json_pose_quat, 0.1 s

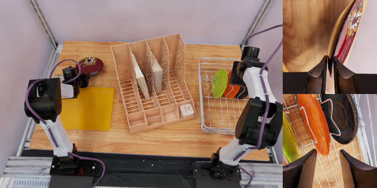R 368 -436 150, 48 -33 -81, -34 -92 18, 42. L 475 321 44, 80 8 -60, 59 5 80, 7. Camera -189 -7 953, 52 3 -85, 3 -100 -2
{"right": {"position": [0.368, -0.436, 0.150], "rotation": [0.136, 0.942, -0.139, 0.273], "gripper": 0.042}, "left": {"position": [0.475, 0.321, 0.044], "rotation": [0.300, 0.602, 0.660, 0.334], "gripper": 0.007}}

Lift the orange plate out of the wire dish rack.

{"right": {"position": [0.381, -0.446, 0.120], "rotation": [0.133, 0.945, -0.140, 0.265], "gripper": 0.041}, "left": {"position": [0.466, 0.324, 0.021], "rotation": [0.284, 0.583, 0.677, 0.348], "gripper": 0.000}}
